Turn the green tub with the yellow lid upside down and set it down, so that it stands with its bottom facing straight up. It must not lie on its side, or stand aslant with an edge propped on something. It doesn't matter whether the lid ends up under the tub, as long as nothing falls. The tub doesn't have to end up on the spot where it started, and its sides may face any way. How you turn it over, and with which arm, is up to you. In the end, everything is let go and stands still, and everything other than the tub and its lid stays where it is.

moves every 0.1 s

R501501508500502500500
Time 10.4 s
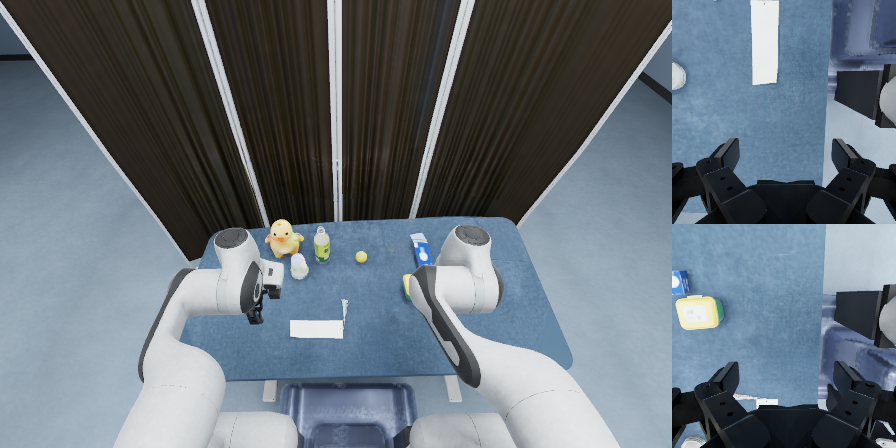C551 R569713346498600499502499400085e571628229 L444715345500600498502498400085e446628228

R501502515500503500500
R503507534500509500500
R505511551499516500500
R507520568499526500500
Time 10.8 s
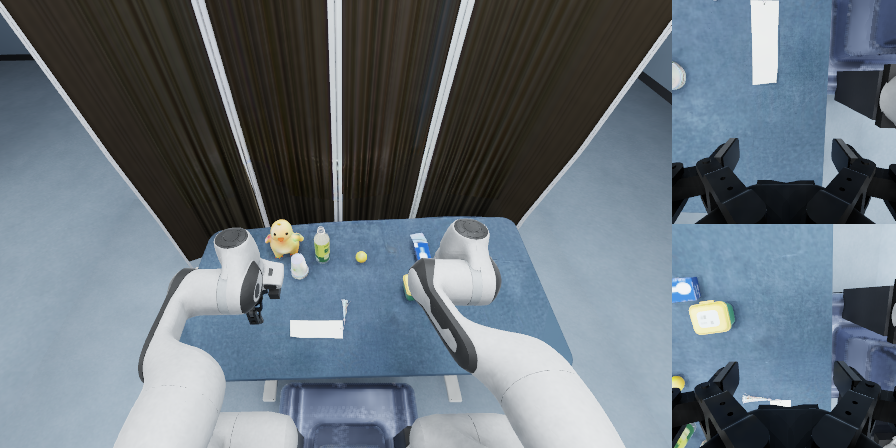C551 R570713354498600501493501400085e571625236 L444715345500600498502498400085e446628228

R508528581498534500500
R507536582497541500500
R505542579496545500500
R504546570497547500500
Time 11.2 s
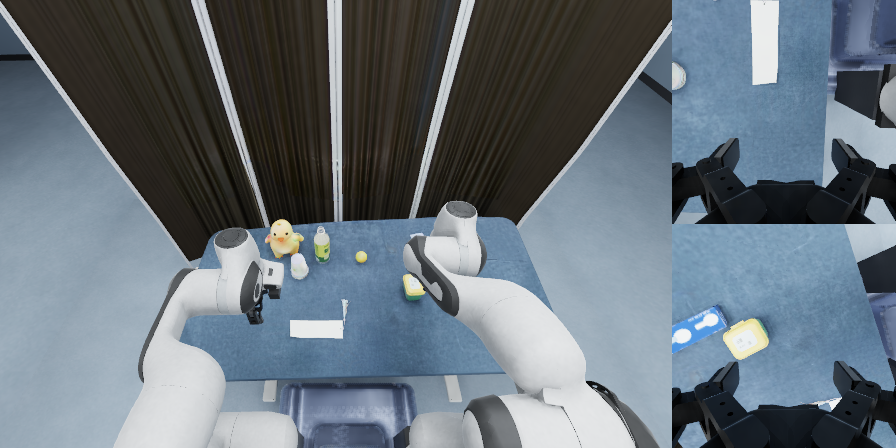C551 R573722374500600501456501410085e570620260 L444715345500600498502498400085e446628228

R503547562498548501500
R502550553498549500500
R503551547499549500500
R503558540499549500500
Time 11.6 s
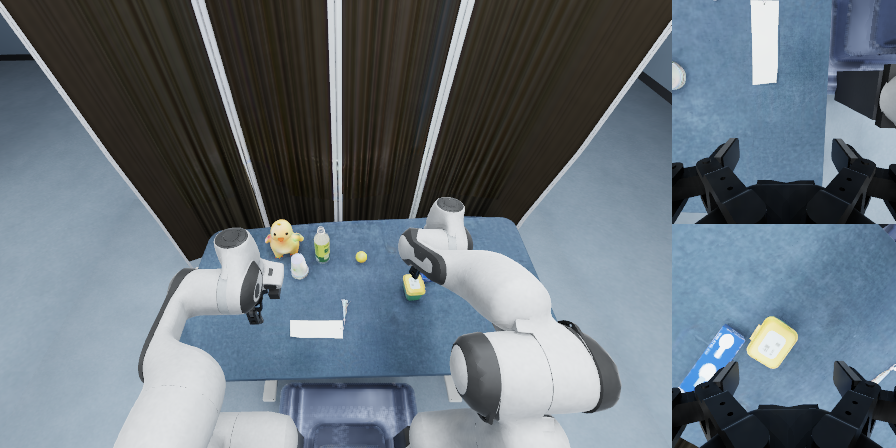C551 R573736389499600500419499441085e571622281 L444715345500600498502498400085e446628228

R504565536499549499500
R504570527499543499500
R503571521499538498500
R503559515500527498500
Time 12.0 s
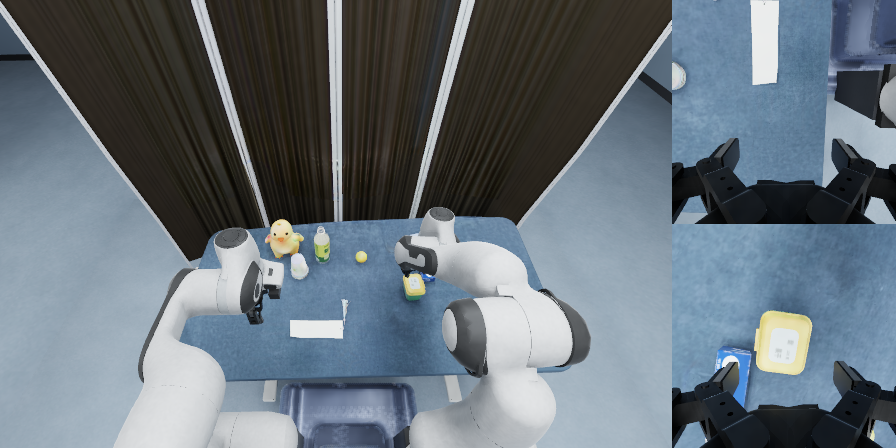C551 R573755396499600500402499479085e572627296 L444715345500600498502498400085e446628228

R503545510500519498500
R502526508500511499500
R502511506501506499500
R501502505501503499500
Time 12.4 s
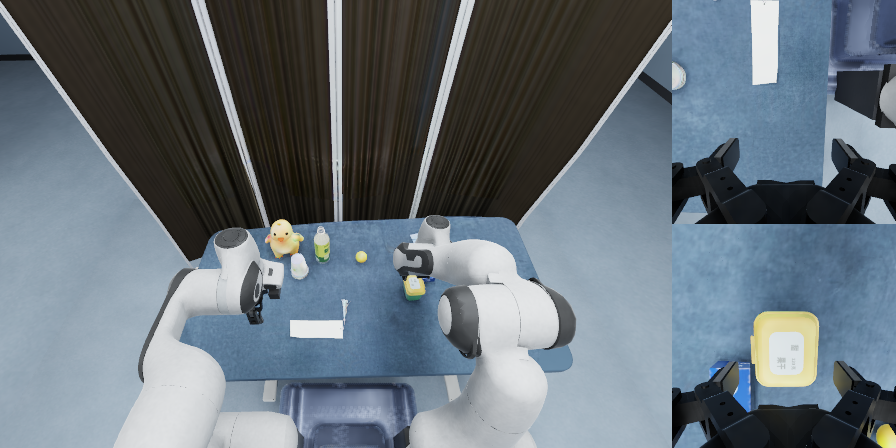C551 R574764397499600499401499490085e573631304 L444715345500600498502498400085e446628228

R501499504
R501500503
hold
hold
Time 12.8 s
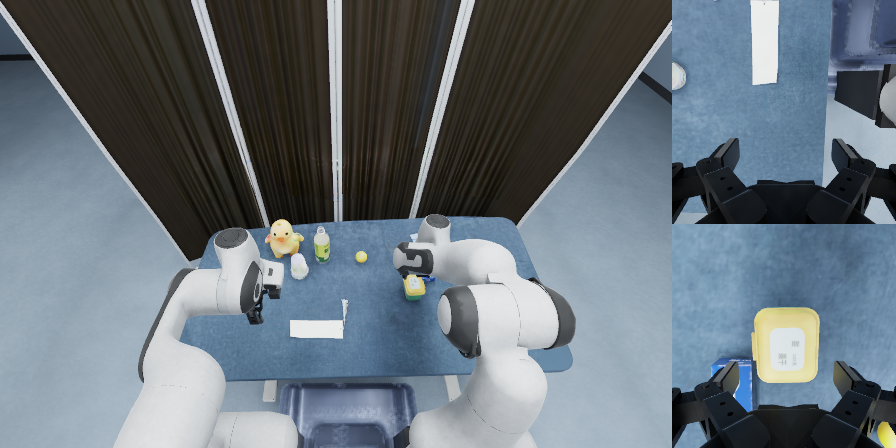C551 R574764398499600500400499491085e573631304 L444715345500600498502498400085e446628228

hold
hold
hold
hold
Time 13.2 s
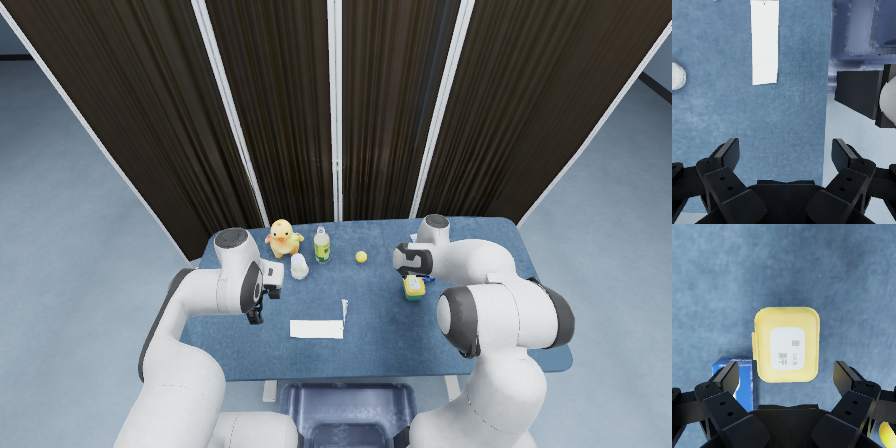C551 R574764398499600500400499492085e573631304 L444715345500600498502498400085e446628228

hold
hold
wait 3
R499504498
R499509496
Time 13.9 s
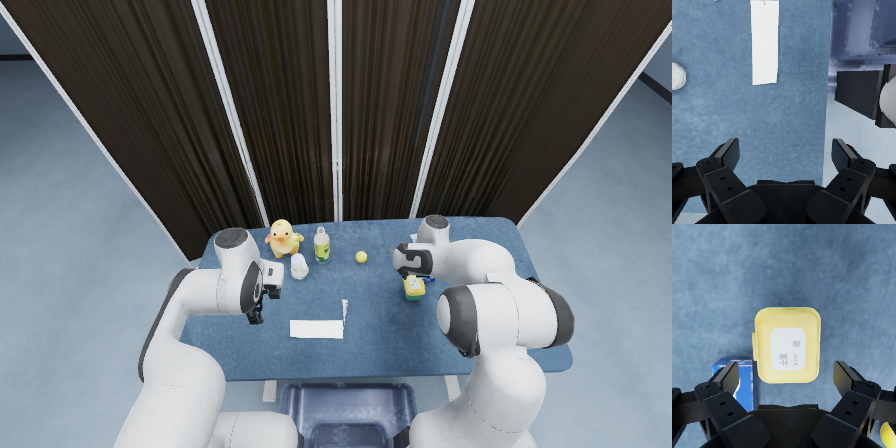C551 R574765398500600500400500492085e573631304 L444715345500600498502498400085e446628228

R499521493
R499532491500499499500
R499537491
R499537492
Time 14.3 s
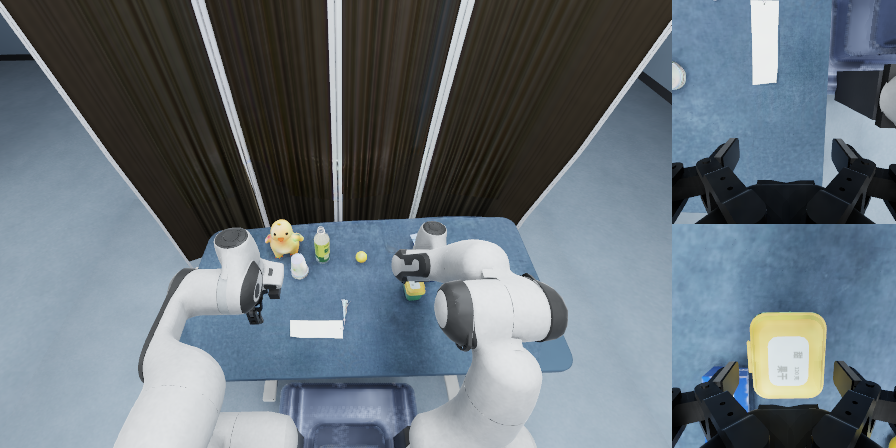C551 R574772397500600500400500491085e573634308 L444715345500600498502498400085e446628228

R499527494
R500517496
R500508497
R500502498
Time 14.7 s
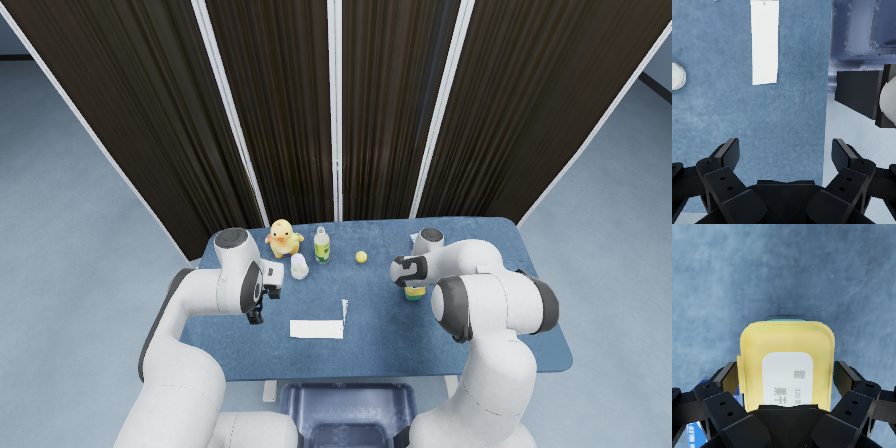C551 R574779396500600500400500491085e573636312 L444715345500600498502498400085e446628228

R500500498500500500460
R500500498500500500460
R500500498500500500460
R500500498500500500460
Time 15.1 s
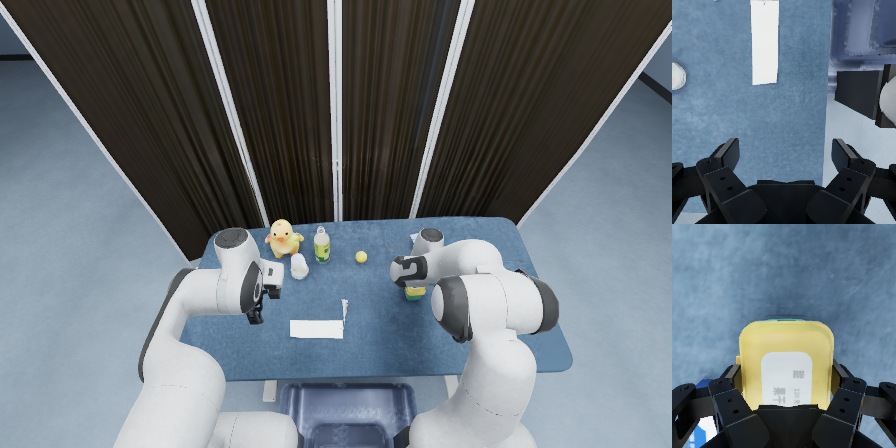C551 R574779396500600500400500491071e573636312 L444715345500600498502498400085e446628228

R500500498500500500460
R500500498500500500460
R500497498 L502500502500500498500
R500494498 L505500505500500497500
R499479497500499501490 L510500510500500492500
R497465497 L516501514500500488500
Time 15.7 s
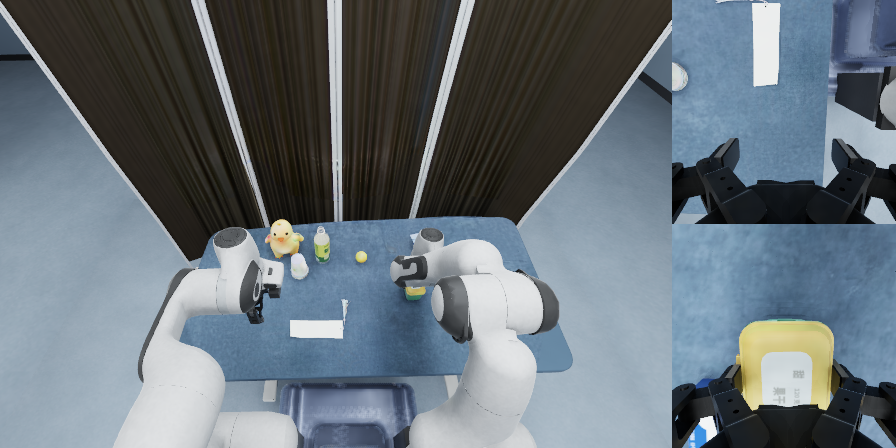C551 R574778397500600500400500491071e573636311 L445714346503600498502498400085e446627229

R491447495500491510490 L521503519500501482500
R485433491500483518490 L525505523500501479500
R480433488501476525490 L528507526500501475500
R481438487503473528490 L529507528500502473500
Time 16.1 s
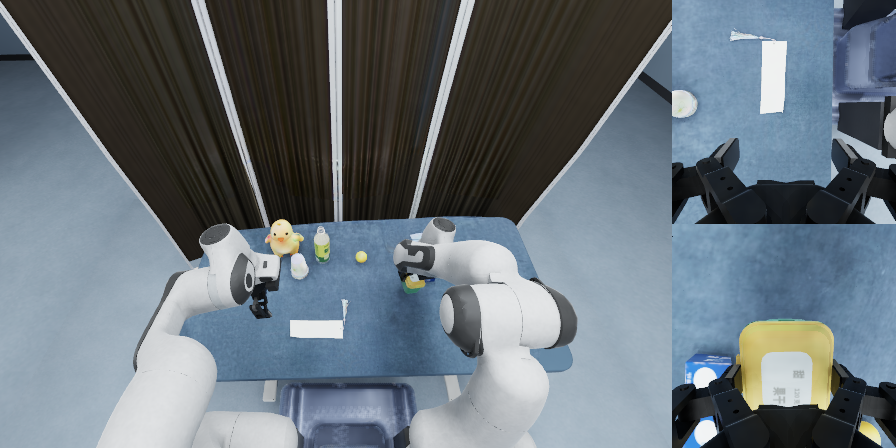C551 R570763397485599501404486478071e574631303 L451715350522597499503498400085e443625234

R480449486506471530490 L529508528500502472500
R477458487508471531490 L528508527500502472500
R474464489511471532490 L527509527501501472500
R472466492513471532490 L527509526501501472500
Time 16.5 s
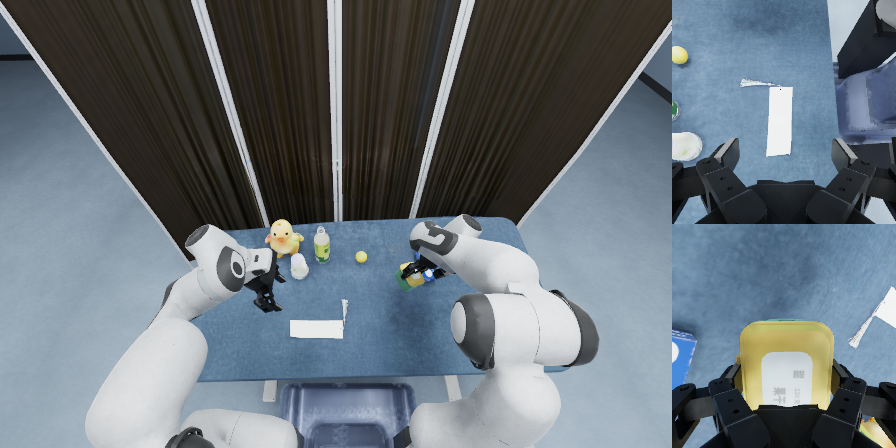C551 R565753393458591500420463453071e577628297 L459716356549587499502498400085e438623243

R470466494516472532490 L526509526501501472500
R469466495518474532490 L526510525501501472500
R467466496520476533490 L526510524501502472500
R466468497522477533490 L527510523500502472500
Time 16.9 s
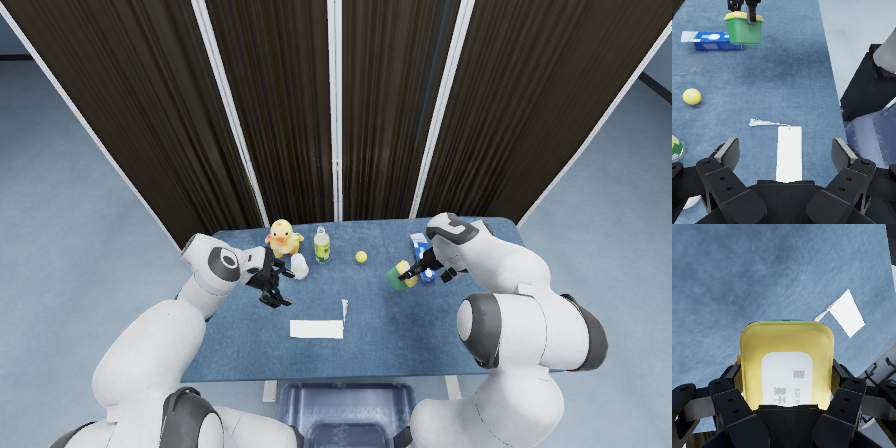C551 R557746390434575500446452431071e580628296 L466718361571570501502499400085e436621254

R465469497524479534490 L527511524500502472500
R464471498525480534490 L527511524500502472500
R462472498527482534490 L527513525501502472500
R460472499528484534490 L528515526501502473500
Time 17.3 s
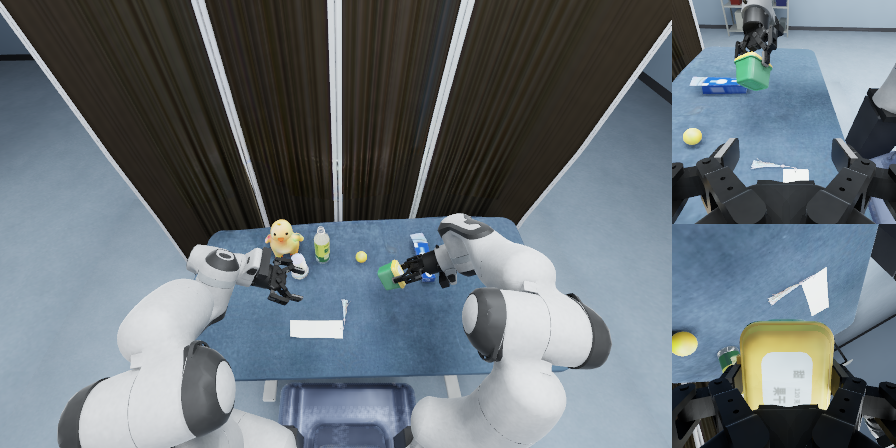C551 R547741387415553499474457414071e583629299 L474719366589546501502498400085e437621269

R456472498530487534490 L529518528501502473500
R453471497531489535490 L531520529501502473500
R444472493532492535490 L532523530502501474500
R437472489532494535490 L533525530502501475500
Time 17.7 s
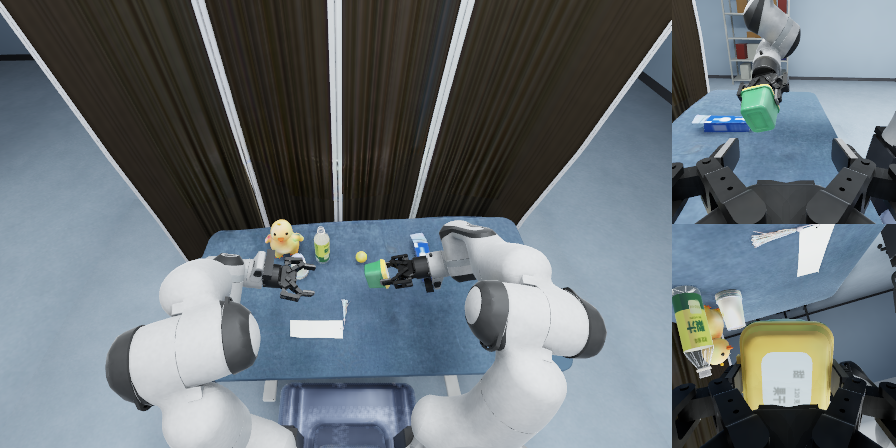C551 R533736385403525499495476403071e586633304 L483722372598520501501499400085e442625289

R432475486527497529490 L532525528502501479500
R431478485523499524490 L531524526501501483500
R444480489517500517490 L524520522501501487500
R456481492512501512490 L517515518502501490500
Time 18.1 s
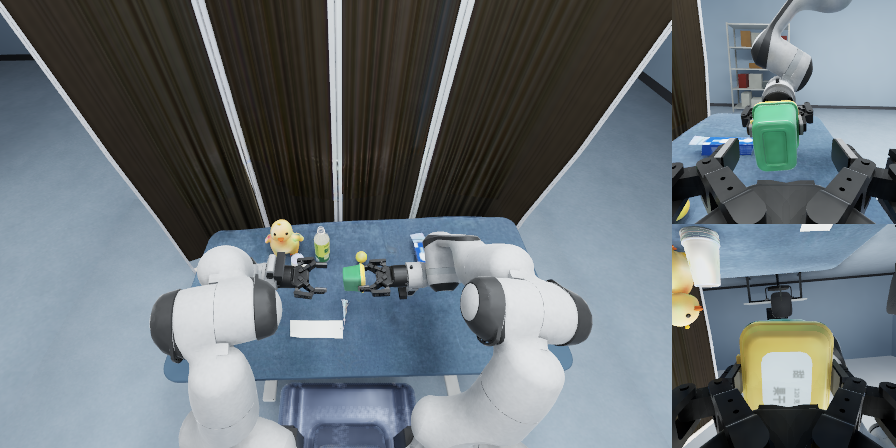C551 R514734380400506498502493400071e585635308 L492728377600504500500498400085e447632305

R475482498509502508490 L509509512502501494500
R489484502507503506490 L503505509502500496500
R498485504506503505490 L500501506502500497500
R500486505506503504490 L500500505501499497500
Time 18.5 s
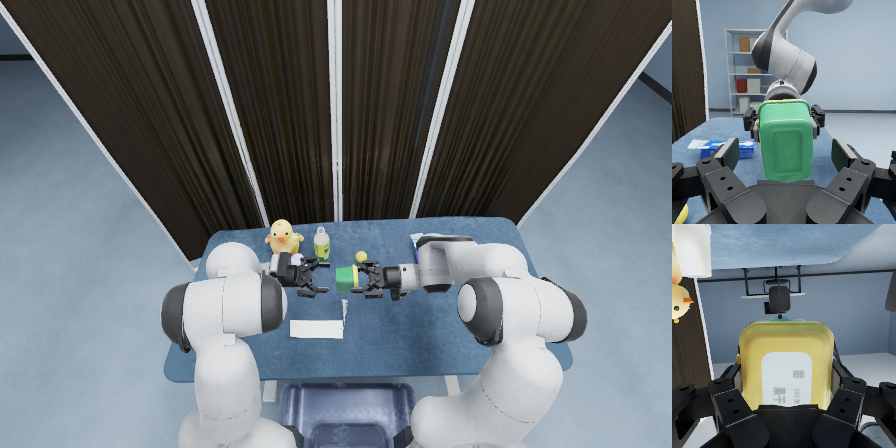C551 R509733379400504497502495400071e584636309 L493729379600502499499499400085e448634309

R500486504506503504490 L500500504501499497500
R500486504506503504490 L501501503
R500487503505502504490 L501502503
R501489500503501503490 L501503502
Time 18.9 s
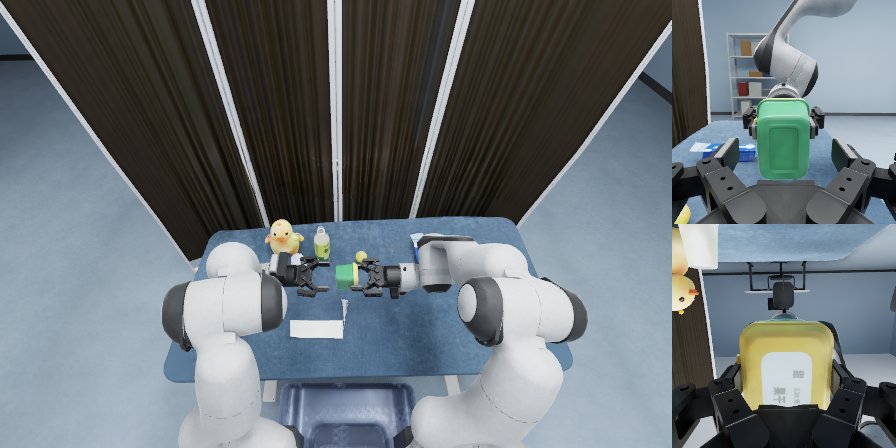C551 R509732381400501500500499400071e584635309 L493729380600500500500499400085e448635309

R501492499 L501502502
R500495498
R500498498
hold
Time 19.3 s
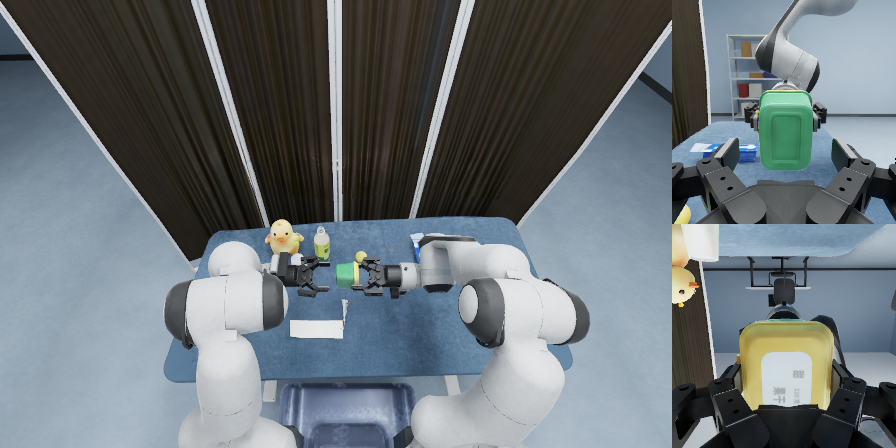C551 R509730380400500500500500400071e584635308 L493730380600499500500500400085e449636311

hold
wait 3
L504500498
L509500498
L521501498
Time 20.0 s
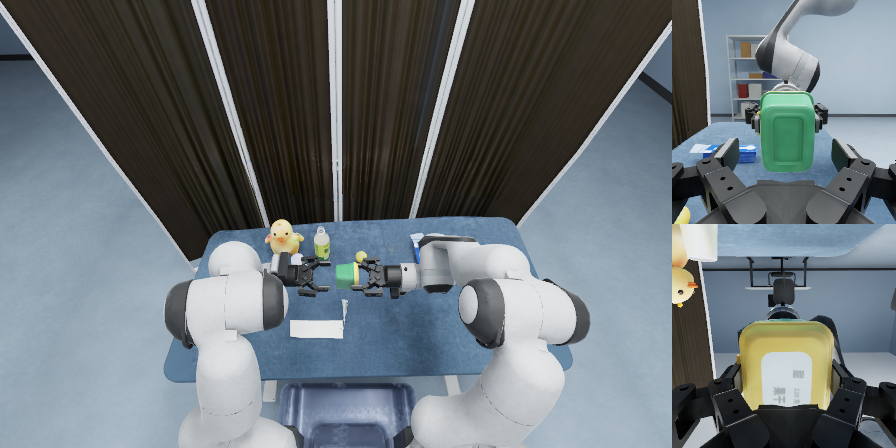C551 R509730380400500500500500400071e584635308 L494729380600499500500500400085e449636311

L532502497500500501500
L536504497
L537505497500500503500
L528505497500499503500
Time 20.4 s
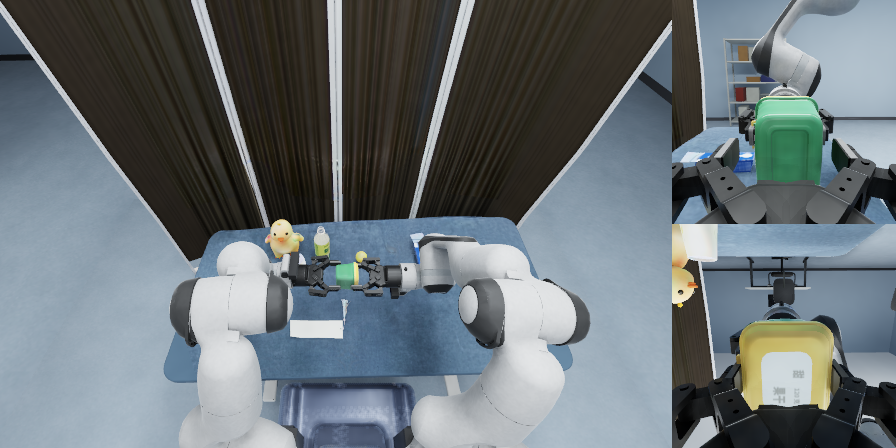C551 R509730380400500500500500400071e584635308 L504729380600497498498500400085e451636311

L519504497500499503500
L510504497500498504500
L505503498500498504500
L503503498500498503460
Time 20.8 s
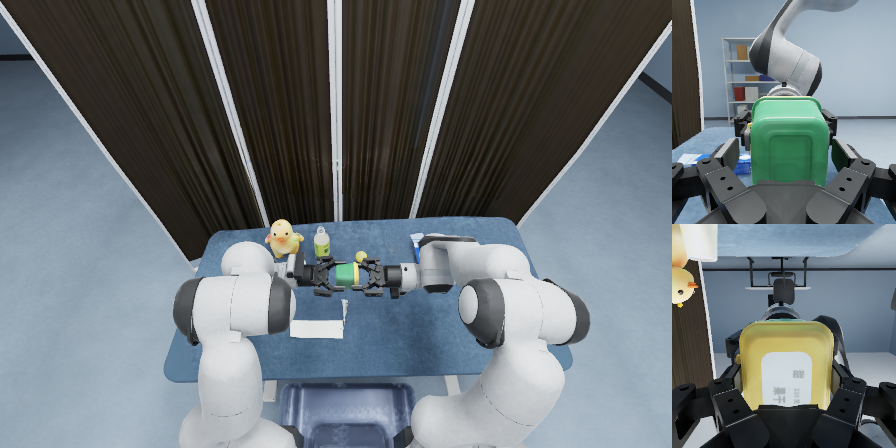C551 R509730380400500500500500400071e584635308 L507730380600498498498500400083e452636311

L504502497500498503460
L504502497500498503460
L504502497500498503460
R498500499 L503502498500498503460
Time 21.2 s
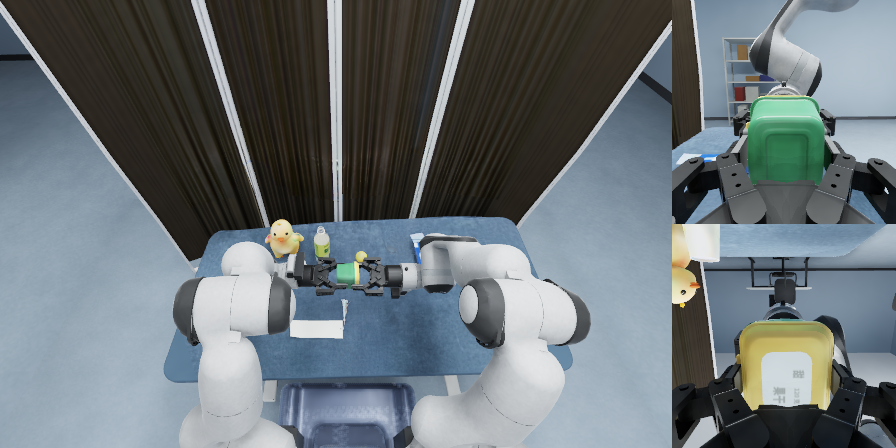C551 R510730380400500501499500400071e584635308 L507730380600498498498500400063e452636310

R498500499 L503502498500498503460
R498500499500499500515 L503502498500498503460
R499500499500499500515 L503501498500498503490
R499500500500499500515 L503501498
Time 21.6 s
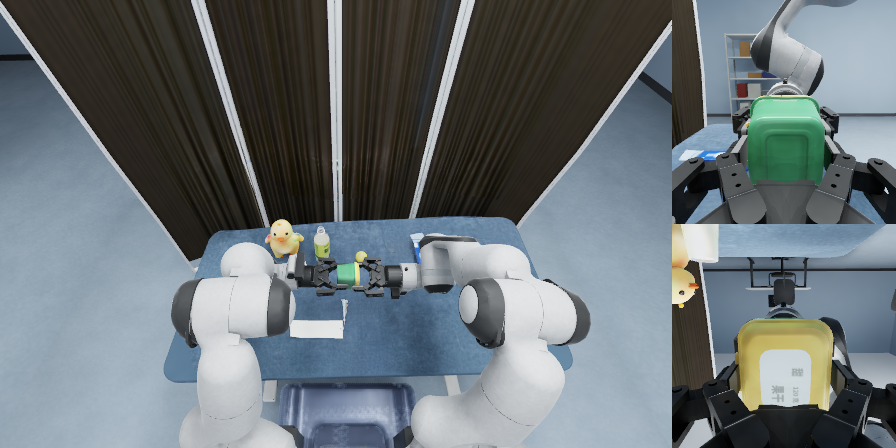C551 R510730380400500500500500400081e584635308 L507731380600500500500500400063e452635309

R499500500500500500508 L503499498
R505500501 L493498500500501502490
R510500501 L483499502500501504490
R523500501 L475503505500501514490
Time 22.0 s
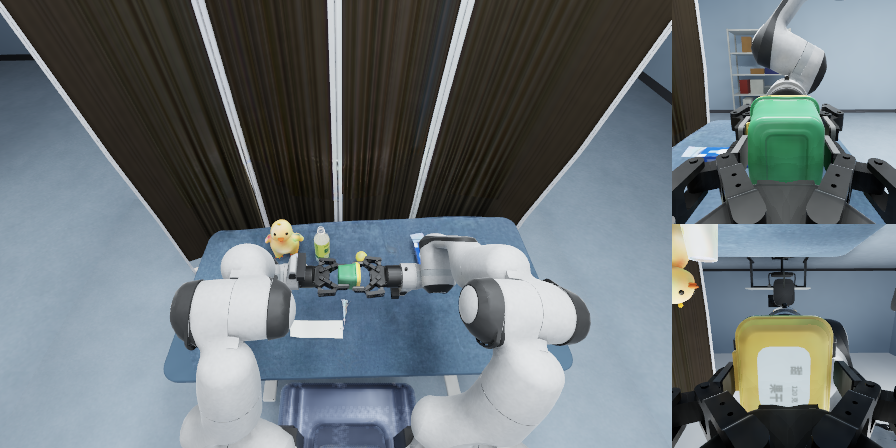C551 R510730380400500500500500400085e585635307 L507731380600504502502501400063e452634307

R536500501 L471507505499502523490
R552500500 L470509504498503532490
R562499501 L472507504498503537490
R561499501 L475508504498502540490
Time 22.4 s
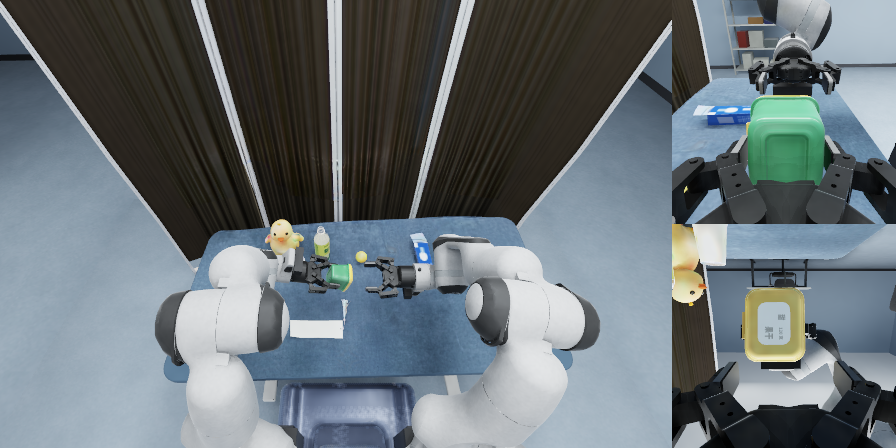C551 R523730380400500501499500400085e588635307 L499736383594534502501502400063e451629299

R556499501 L478510504498502542490
R541500501 L479514503497501542490
R529500500 L480518503497501542490
R516501500 L480522503498501543490
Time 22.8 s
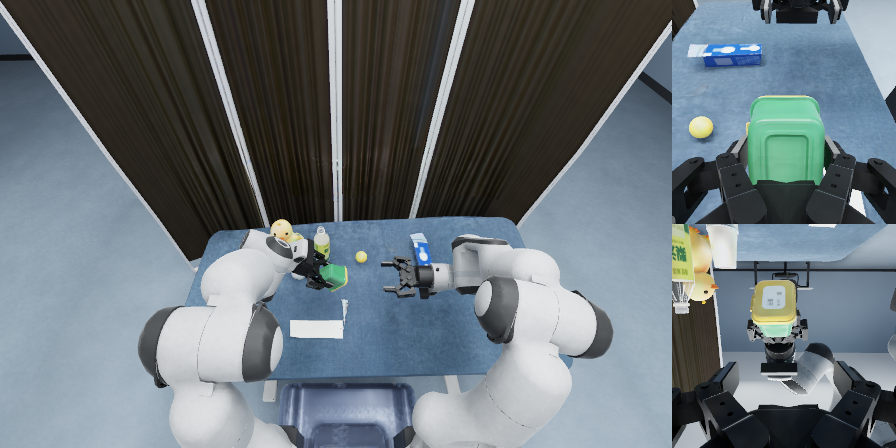C551 R535730380400500502498501400085e592635306 L493740385571570501501501400063e451625289

R509501500 L480525504498501543490
R505501500 L481529505498500543490
R505501500 L481532506498500543490
R505501500 L480542508498499543490
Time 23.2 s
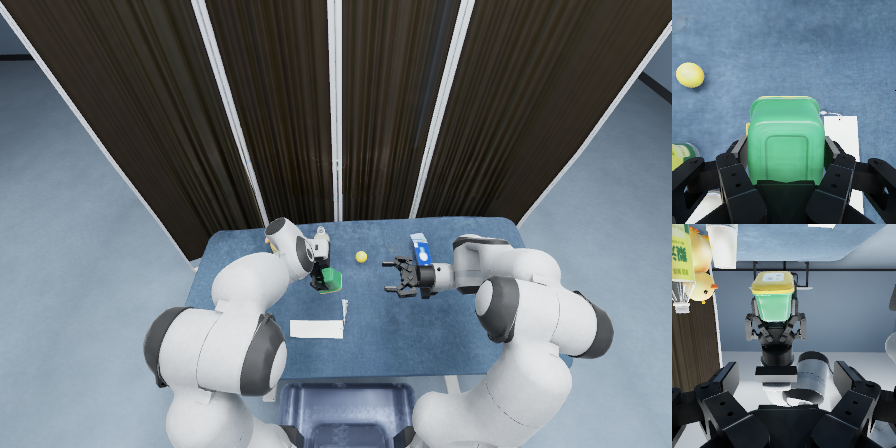C551 R536730380400500501499501400085e592636306 L489747386536593501499501400063e454624288

R505501500 L479553510499499544490
R504501500 L480570511499499534490
R504501500 L483583512499499524490
R502500500 L484579513498499515490
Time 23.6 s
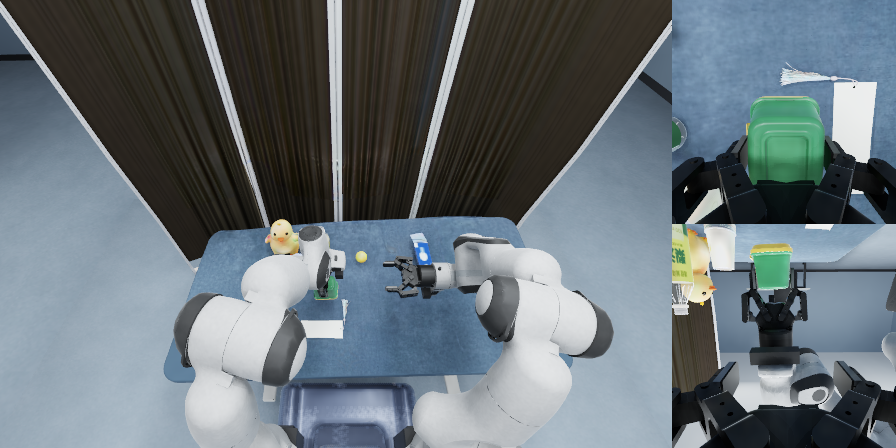C551 R537730380400500500500500400085e593636306 L487763385507600502499502400063e461628294

L483571513498499510490
L487553513498499507490
L492539513498499504490
L495526513498499502490
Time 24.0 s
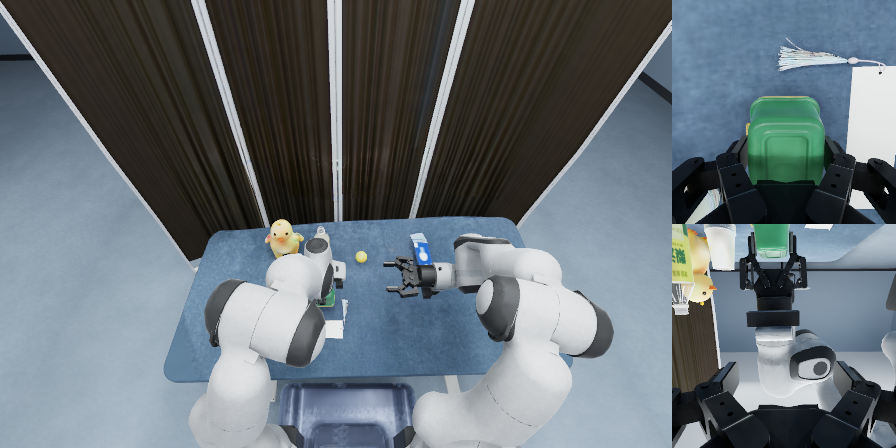C551 R537730380400500500500500400085e593636306 L484777386501600501499501400063e468634302

L496519512
L495515510
L495513509
L495512508
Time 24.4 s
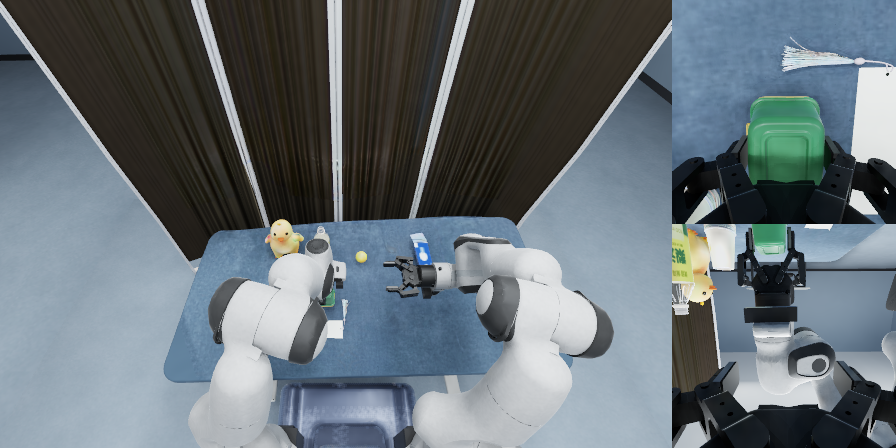C551 R537730380400500500500500400085e593636306 L484778387501600502500502400063e469635304

L495512508
L495512508
L495512507
L495511507
L496509504
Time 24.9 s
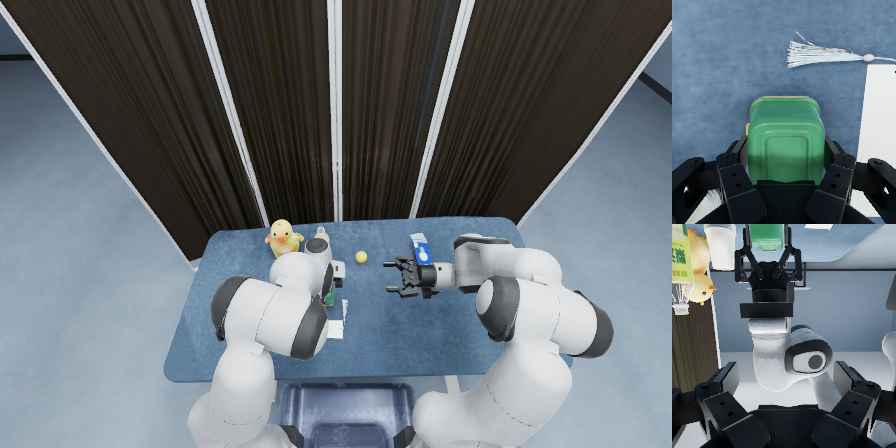C551 R537730380400500500500500400085e593636306 L483780388501600501501501400063e469636306

L498505502
hold
hold
L500500497
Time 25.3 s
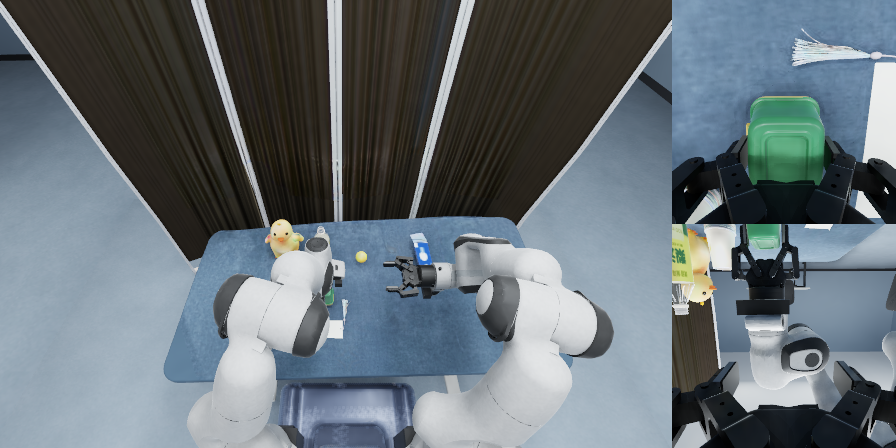C551 R537730380400500500500500400085e593636306 L483781389500600501500501400063e469638307

L500500497
L500500497
L500500497
L500500497
L500500497
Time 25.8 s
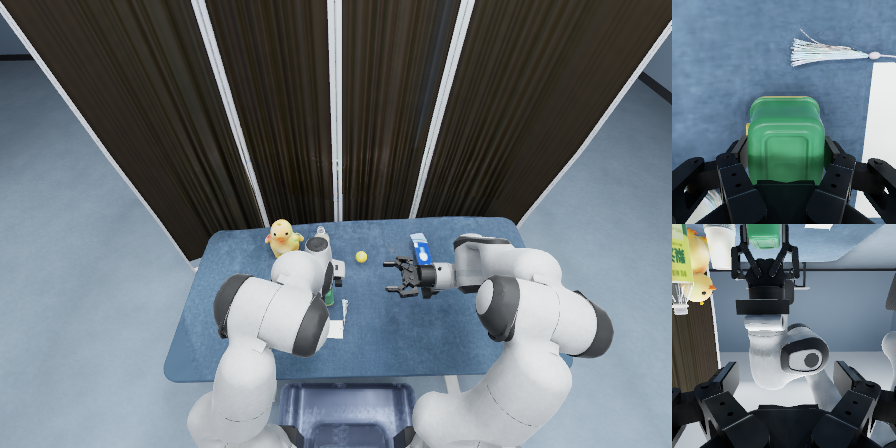C551 R537730380400500500500500400085e593636306 L483781389500600500500500400063e469638307

L500500497
L500500498
L500499498500500501522
L499499499500500501522
L499499499500500501522
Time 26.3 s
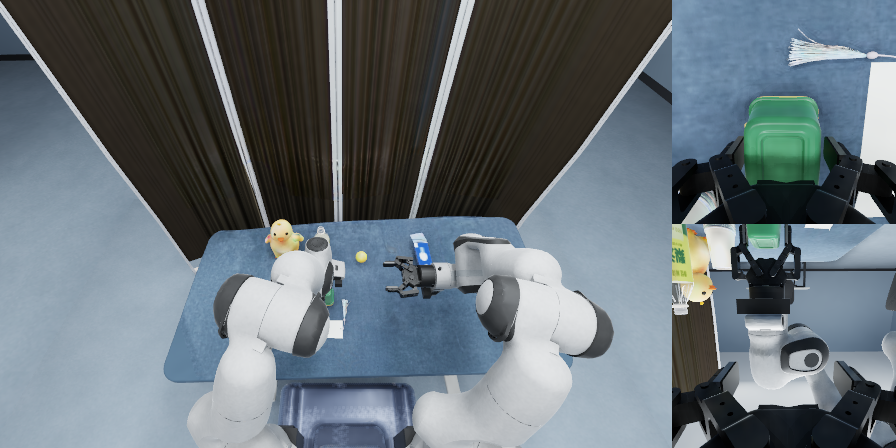C551 R537730380400500500500500400085e593636306 L483781389500600499500499400076e469638307

L500498500501500500514
L500494502
L500490502
L500474502
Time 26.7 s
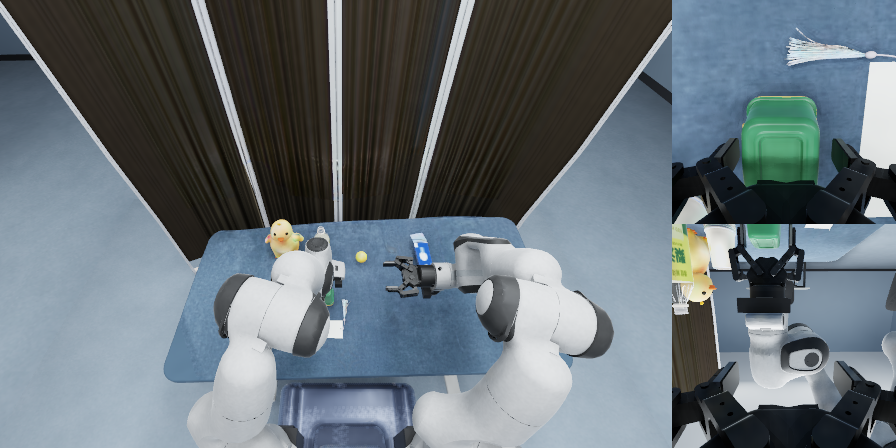C551 R537730380400500500500500400085e593636306 L483781388500600499500499400085e469637307

L500458502
L500441502
L499429502
L499436501
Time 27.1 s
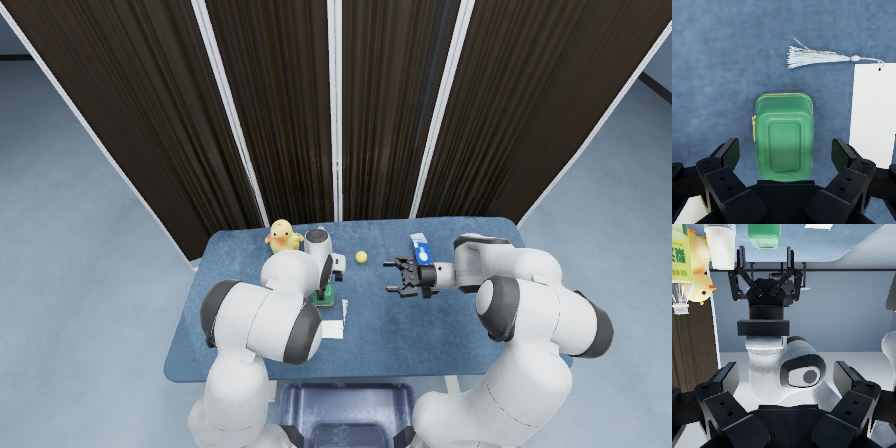C551 R537730380400500500500500400085e593636306 L484769389500600499498499400085e466633301

L498447499
L498467498
L497482497501497502500
L497492497501497502500
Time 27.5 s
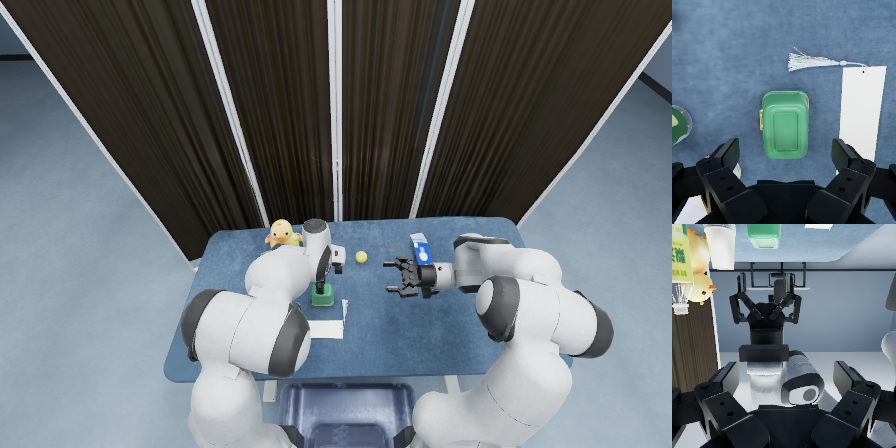C551 R537730380400500500500500400085e593636306 L484759389501600499498499400085e462629296

L497495498501498502500
L497495498
L496495499
L497495499
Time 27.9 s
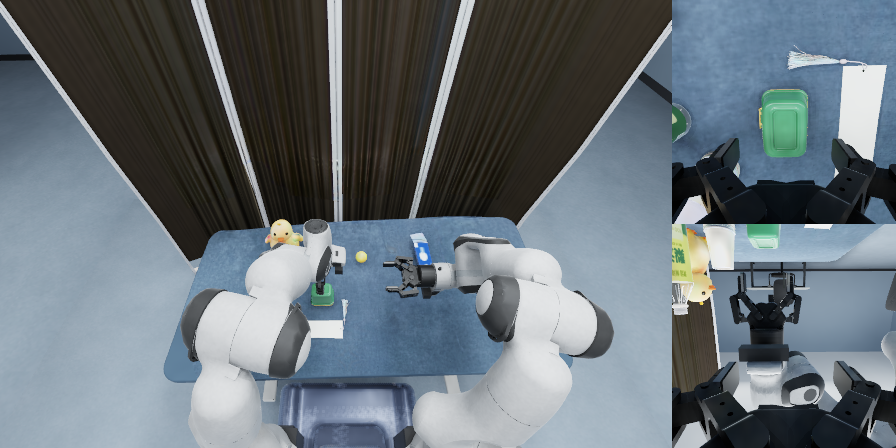C551 R537730380400500500500500400085e593636306 L483759389500600499499499400085e462629296

L498495499
L499496498
L500497498
hold
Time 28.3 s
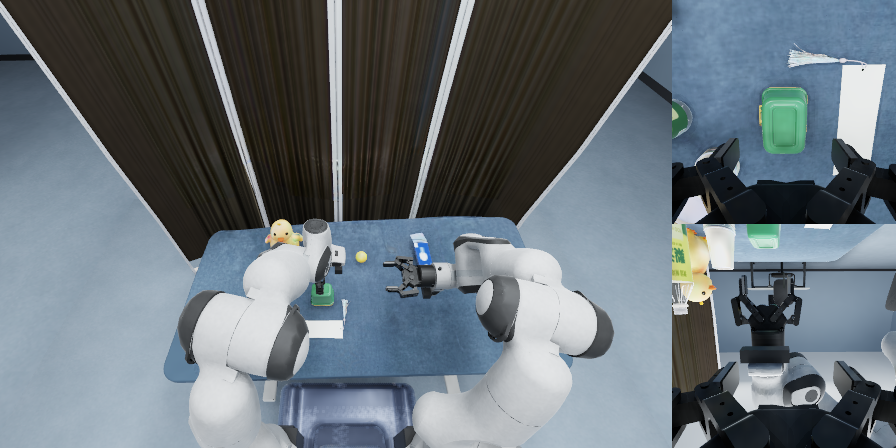C551 R537730380400500500500500400085e593636306 L483758389500600500500500400085e461628295

hold
hold
hold
L500501502
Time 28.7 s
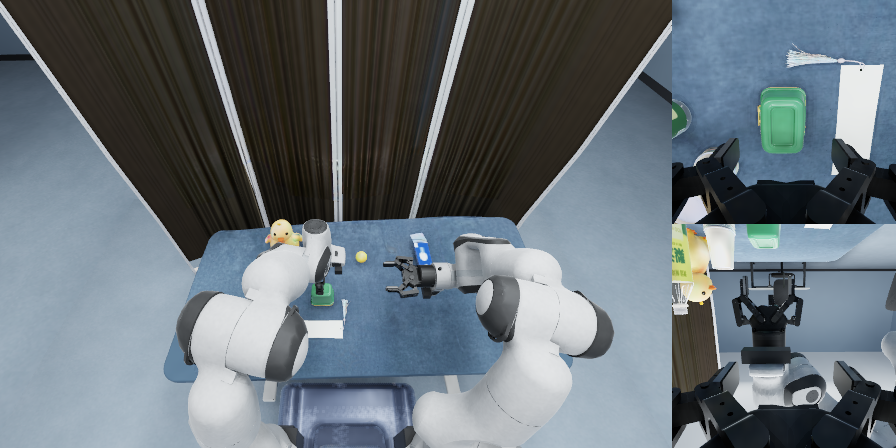C551 R537730380400500500500500400085e593636306 L483758388500600500500500400085e461628294

L500501502
L500501502
L500501502
L500501502
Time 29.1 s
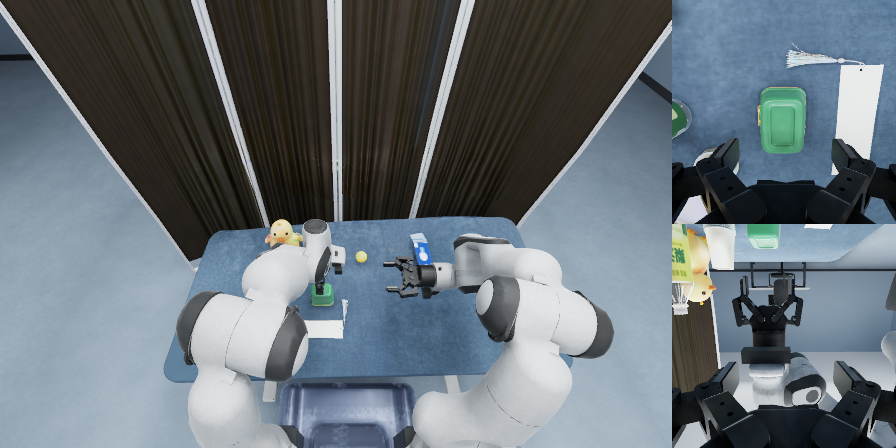C551 R537730380400500500500500400085e593636306 L483758388500600500500500400085e461628294

L500501502
L500501502
L500501502
L500501502
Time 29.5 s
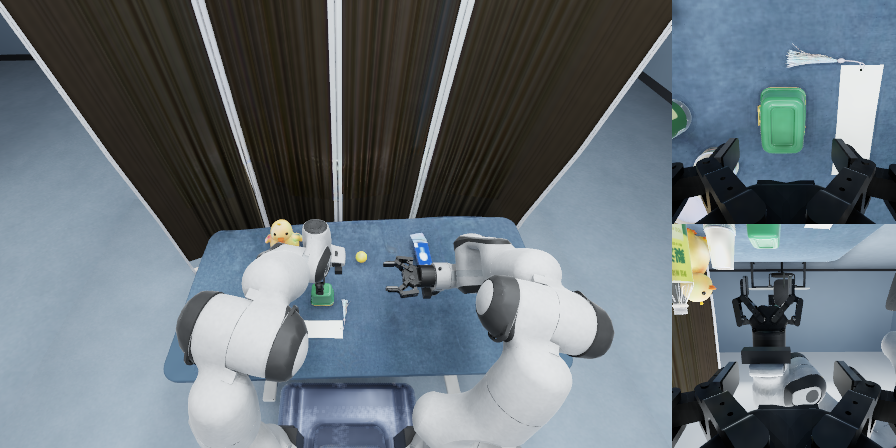C551 R537730380400500500500500400085e593636306 L483758388500600500500500400085e461628294

L500501502
L500501502
L500501502
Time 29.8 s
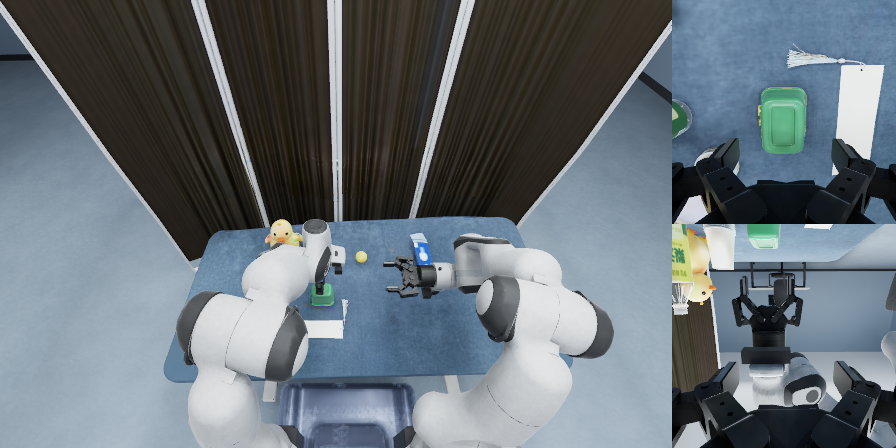C551 R537730380400500500500500400085e593636306 L483758389500600500500500400085e461628294

done
